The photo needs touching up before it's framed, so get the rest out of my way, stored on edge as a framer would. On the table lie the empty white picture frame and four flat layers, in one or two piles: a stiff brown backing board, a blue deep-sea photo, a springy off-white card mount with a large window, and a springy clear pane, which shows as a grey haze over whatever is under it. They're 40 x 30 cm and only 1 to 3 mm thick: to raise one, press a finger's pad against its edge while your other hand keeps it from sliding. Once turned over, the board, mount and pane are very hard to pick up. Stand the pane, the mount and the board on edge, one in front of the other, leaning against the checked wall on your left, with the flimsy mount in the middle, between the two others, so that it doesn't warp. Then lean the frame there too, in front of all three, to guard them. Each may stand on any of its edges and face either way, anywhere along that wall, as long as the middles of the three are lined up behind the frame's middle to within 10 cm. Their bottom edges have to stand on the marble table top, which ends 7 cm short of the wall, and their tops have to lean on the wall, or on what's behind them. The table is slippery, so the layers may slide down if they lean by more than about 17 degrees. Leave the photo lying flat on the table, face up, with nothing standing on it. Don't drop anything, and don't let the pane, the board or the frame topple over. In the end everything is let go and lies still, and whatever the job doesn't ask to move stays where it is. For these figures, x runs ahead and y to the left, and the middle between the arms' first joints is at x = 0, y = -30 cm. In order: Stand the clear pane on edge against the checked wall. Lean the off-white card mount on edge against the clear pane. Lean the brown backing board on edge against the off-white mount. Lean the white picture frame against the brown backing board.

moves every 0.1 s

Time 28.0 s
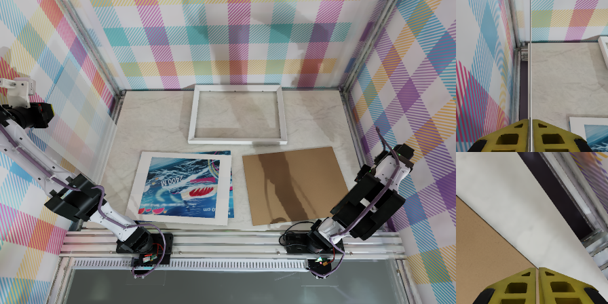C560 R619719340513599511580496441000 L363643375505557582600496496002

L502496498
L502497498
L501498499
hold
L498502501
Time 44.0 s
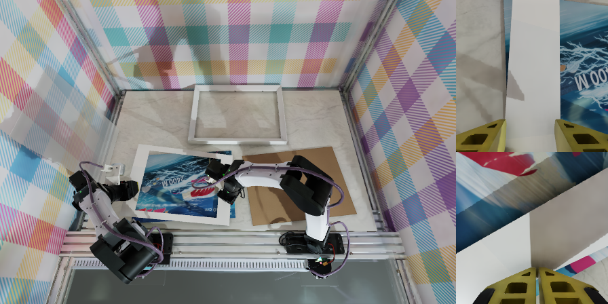C560 R496736336494599511550493586000 L405719343524577560596471499036

R504512495497500500500 L538459493507501474500
R502512496 L536459494507500475500
R502511496497501501500 L536459494507499474500
R501510497 L536459494507499474500
R501509497498501502500 L536459494506497473500
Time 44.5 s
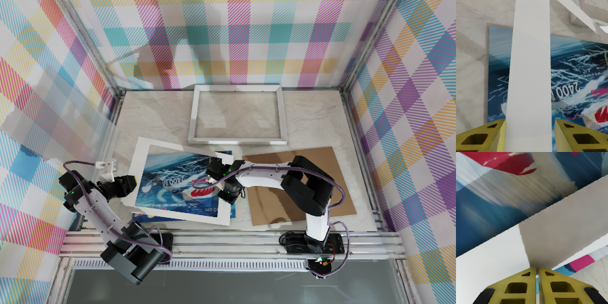C560 R496735336494599511550493586000 L408706344530567568592461498036

R500509498498500502500 L535460494505496472500
R500508498498500503500 L532460495505495473500
R501508498498500502500 L523458499506494479500
R501508499498501502500 L516456502507492483500
R502508499 L512456503508491485500
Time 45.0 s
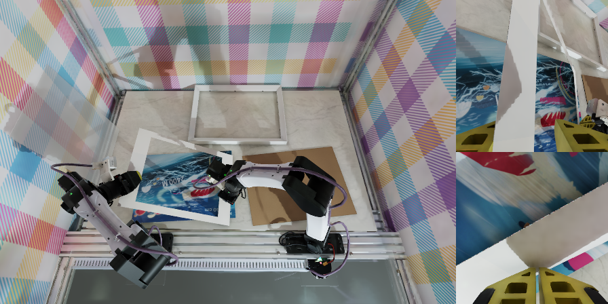C560 R496735336492599512550493586000 L418694343543554573578437500036

R502507499498501502500 L512458503508490485500
R502507500498500503500 L512459503507491485500
R502506500499500503500 L513461503505492485500
R501505500499500503500 L513464503504493486500
R501505499498500503500 L511471503504495490500
